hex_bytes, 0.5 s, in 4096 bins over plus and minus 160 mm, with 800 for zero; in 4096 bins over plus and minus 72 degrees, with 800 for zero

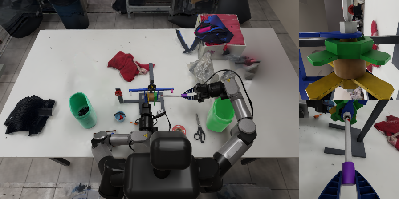R 224 1010 626, -83 54 13, -3 -29 96, 22. L -31 1007 610, 0 0 100, 2 100 0, 44. Camera 1157, -1 86 51, 100 1 0

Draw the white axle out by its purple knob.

7D58007C1800800800FFF800800800800800800CE4
